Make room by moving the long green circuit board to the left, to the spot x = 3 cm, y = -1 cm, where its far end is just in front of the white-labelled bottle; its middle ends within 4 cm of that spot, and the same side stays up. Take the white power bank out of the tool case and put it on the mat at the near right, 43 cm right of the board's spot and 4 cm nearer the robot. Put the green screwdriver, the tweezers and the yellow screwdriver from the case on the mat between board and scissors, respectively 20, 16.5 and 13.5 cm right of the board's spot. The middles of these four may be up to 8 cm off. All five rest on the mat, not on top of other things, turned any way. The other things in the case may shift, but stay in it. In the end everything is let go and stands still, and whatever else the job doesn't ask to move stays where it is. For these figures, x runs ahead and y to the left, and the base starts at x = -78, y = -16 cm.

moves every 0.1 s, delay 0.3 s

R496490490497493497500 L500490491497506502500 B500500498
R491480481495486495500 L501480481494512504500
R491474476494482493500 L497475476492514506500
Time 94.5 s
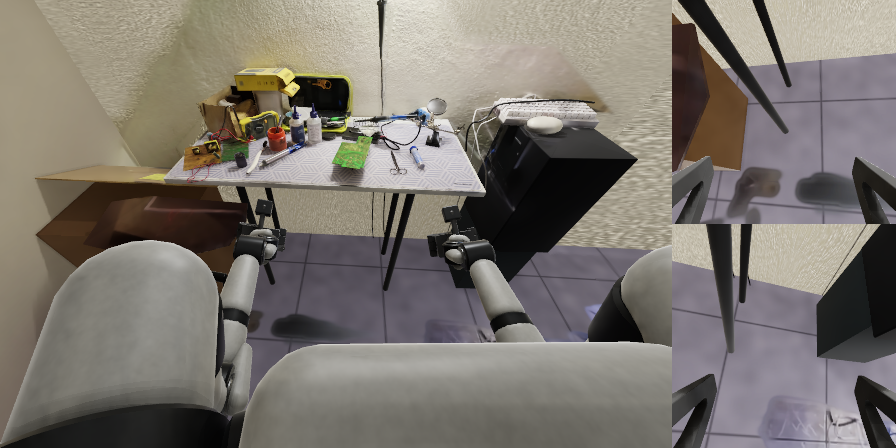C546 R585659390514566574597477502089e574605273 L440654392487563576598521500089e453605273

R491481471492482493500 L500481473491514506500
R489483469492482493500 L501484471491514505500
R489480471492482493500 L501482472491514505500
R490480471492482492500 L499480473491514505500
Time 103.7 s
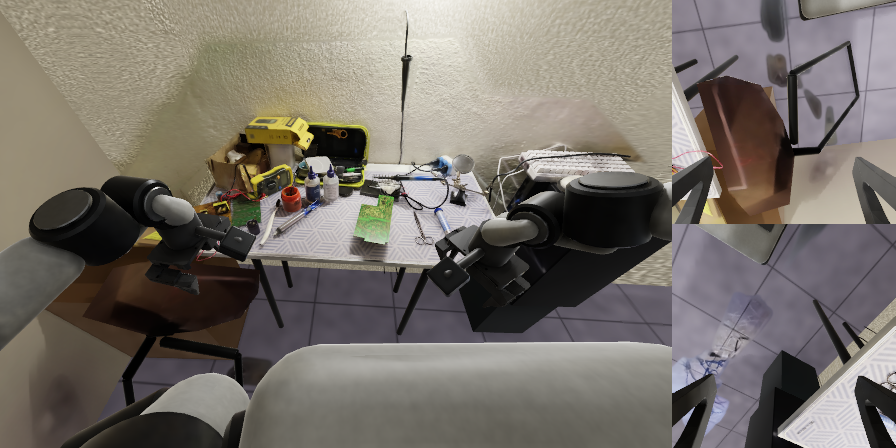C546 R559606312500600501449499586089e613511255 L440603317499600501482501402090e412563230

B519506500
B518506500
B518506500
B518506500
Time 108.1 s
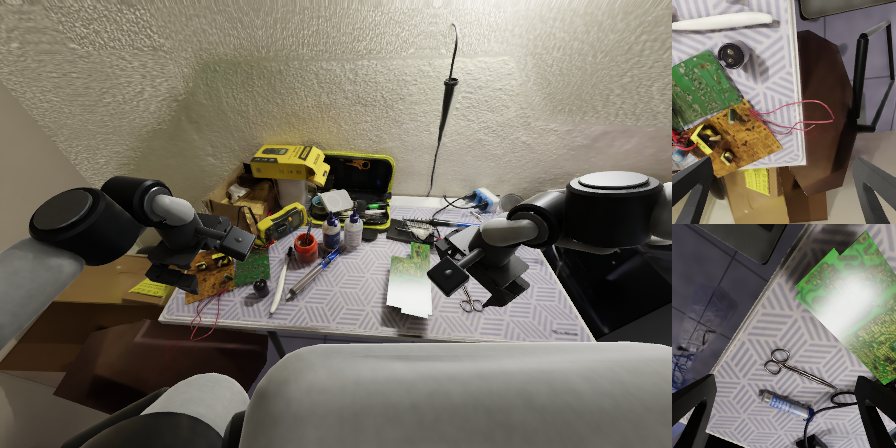C546 R557604313500600501449499586089e612509256 L439600318499600501482501402090e410560231

B518506500
B518506500
B518506500
B519506500
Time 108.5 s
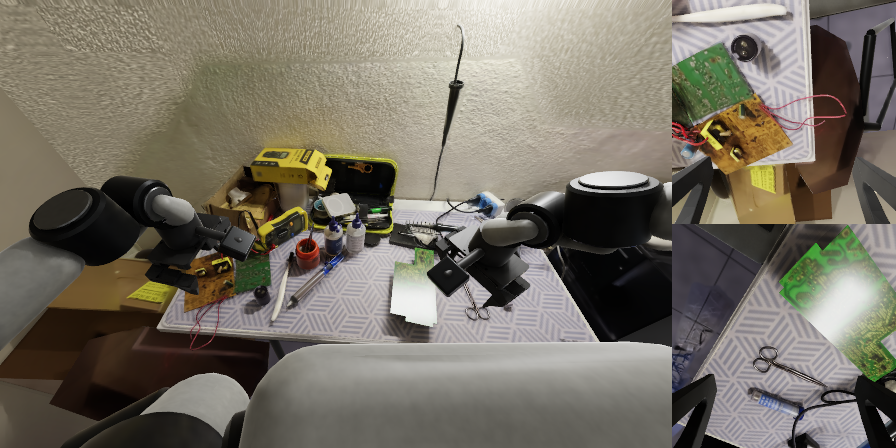C546 R558604311500600501450499586089e613509254 L440600317499600501482501402090e411560230

B519506500
B519506500
B518506500
B518506500
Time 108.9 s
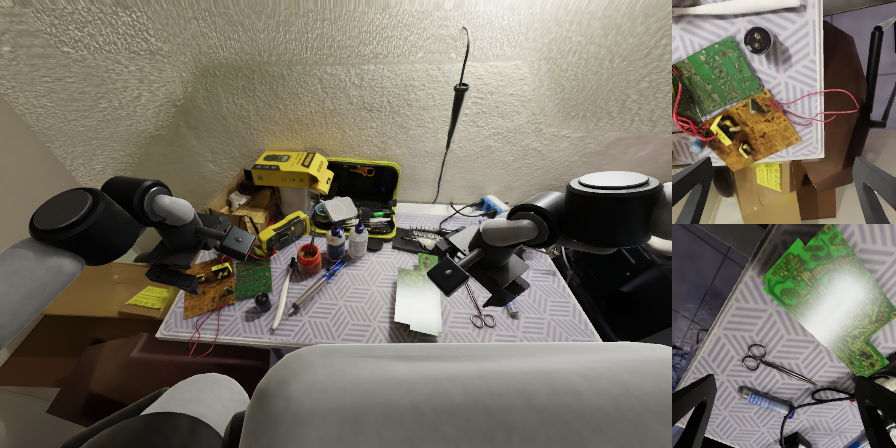C546 R558604312500600501450499587089e612509254 L440601318499600501481501402090e410561231

B518506500
B518506500
B519506500
B519506500
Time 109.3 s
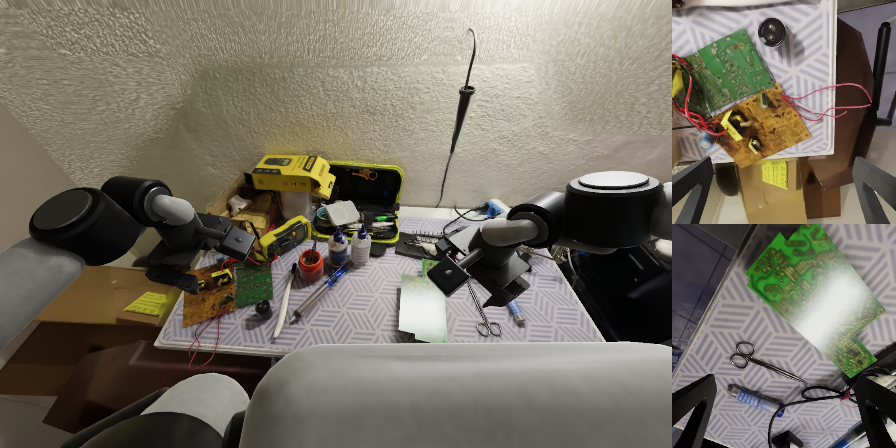C546 R560603313500600501450499587089e614508255 L442600319499600501482501402090e413560232

B519506500
B518506500
B518506500
B518506500
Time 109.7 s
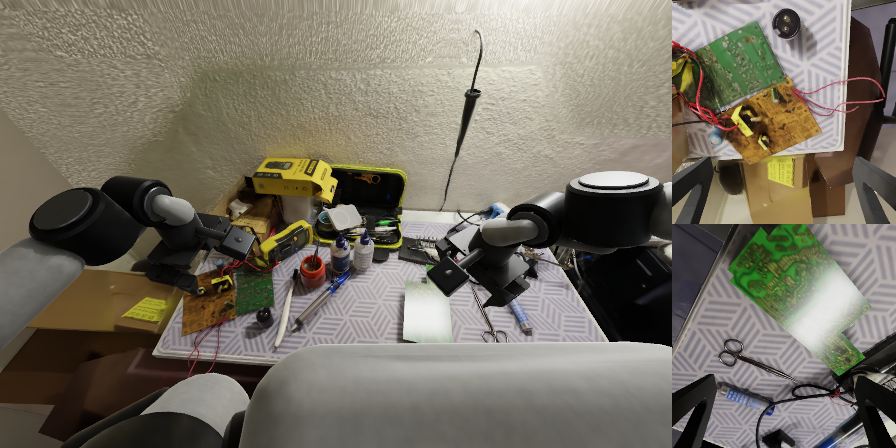C547 R562605312500600501450499587089e616510254 L443602318500600501481501402090e414562231

B518506500
B518507500
B519507500
B519506500
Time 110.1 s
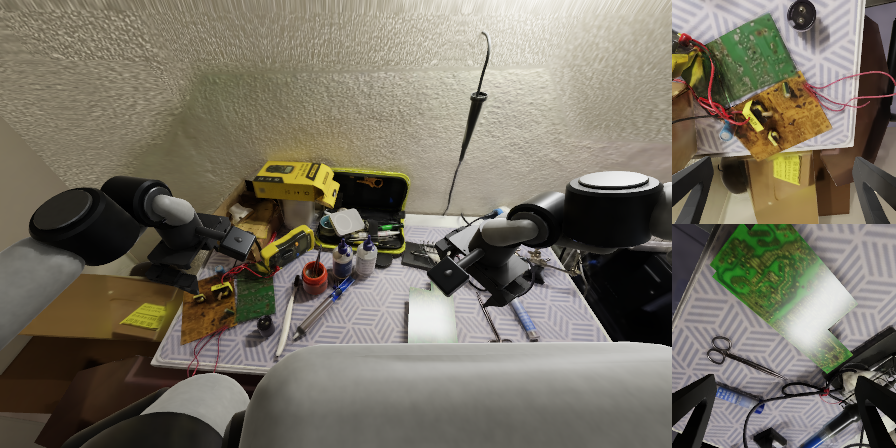C546 R559606310500600501450499586089e613511253 L440602316499600501482501402090e412562229

B519506500
B519506500
B518506500
B518506500
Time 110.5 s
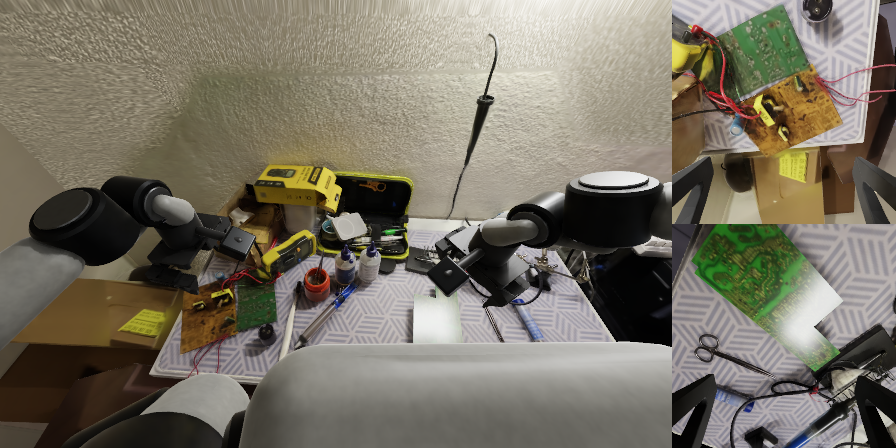C546 R559603313500600501450499586089e614508256 L441600319499600501482501402090e412560231

B518506500
B518506500
B514505500
B509503500
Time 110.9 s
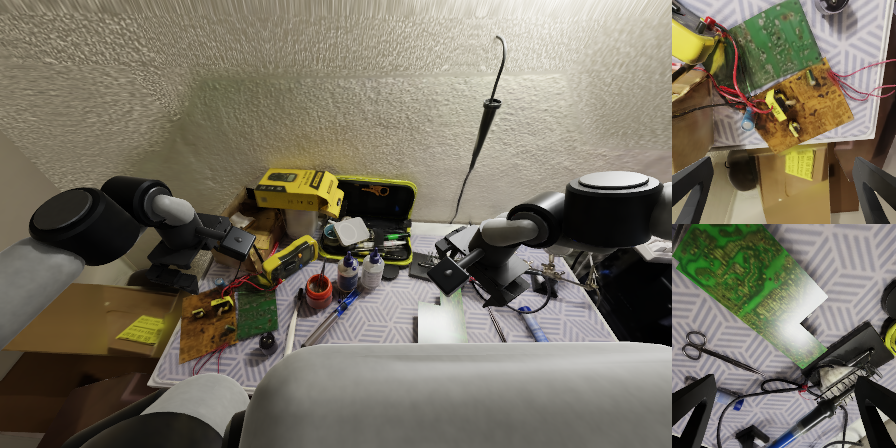C546 R563604316500600501449499586089e618509260 L445601320499600501483501401090e417561233

hold
hold
hold
hold
